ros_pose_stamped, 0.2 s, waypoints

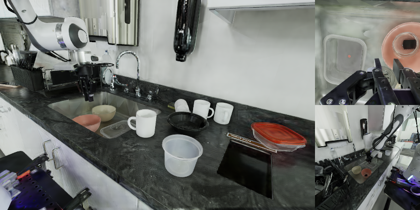R 446 190 220, 1 -14 -99, -3 99 -14, 23. Camera 16 -461 490, 80 48 -36, 54 -84 8
pose: {position: {x: 0.4463, y: 0.1899, z: 0.2196}, orientation: {x: -0.015, y: 0.997, z: -0.070, w: 0.006}}
gripper: {position: 0.0225}

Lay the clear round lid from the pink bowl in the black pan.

pose: {position: {x: 0.4582, y: 0.2102, z: 0.1823}, orientation: {x: -0.003, y: 0.997, z: -0.082, w: 0.004}}
gripper: {position: 0.0220}
